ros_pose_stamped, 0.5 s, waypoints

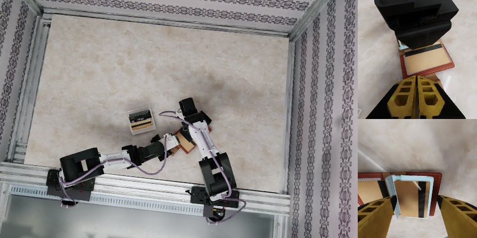R 284 -197 28, 11 -10 -99, 77 -62 15, 75. L 209 -104 12, 44 -62 -65, -82 -57 -1, 0. Camera 55 -150 1451, 18 2 -98, 11 -99 0
right_pose: {position: {x: 0.2836, y: -0.1974, z: 0.0277}, orientation: {x: 0.900, y: 0.430, z: 0.027, w: 0.069}}
right_gripper: {position: 0.0748}
left_pose: {position: {x: 0.2089, y: -0.1037, z: 0.0125}, orientation: {x: 0.804, y: -0.420, z: 0.374, w: 0.191}}
left_gripper: {position: 0.0000}

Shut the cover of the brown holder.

right_pose: {position: {x: 0.2763, y: -0.1924, z: 0.0475}, orientation: {x: 0.901, y: 0.433, z: -0.007, w: 0.002}}
right_gripper: {position: 0.0752}
left_pose: {position: {x: 0.2073, y: -0.1012, z: 0.0133}, orientation: {x: 0.806, y: -0.420, z: 0.370, w: 0.190}}
